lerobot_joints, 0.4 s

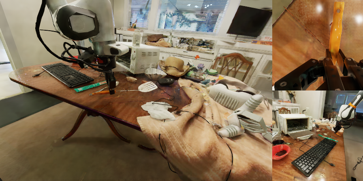R joints -34 27 3 -128 -5 163 12, 488 -300 42, 9 -7 -99, 64 77 0, 16. Camera 110 -599 294, 81 37 -45, 46 -88 9
{"j1.pos": -34.3, "j2.pos": 26.9, "j3.pos": 2.5, "j4.pos": -128.0, "j5.pos": -5.0, "j6.pos": 163.1, "j7.pos": 12.3, "grip.pos": 18}

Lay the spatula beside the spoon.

{"j1.pos": -34.8, "j2.pos": 25.5, "j3.pos": 2.6, "j4.pos": -128.2, "j5.pos": -5.3, "j6.pos": 162.8, "j7.pos": 11.5, "grip.pos": 0}
